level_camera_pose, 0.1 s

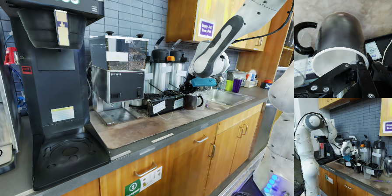R 248 235 880, -13 91 39, -95 -1 -31, 9. Camera 350, 1 28 96, 100 -4 0
R562559470487591539405499469009

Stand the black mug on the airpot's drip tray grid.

R563558469487591540405500468000
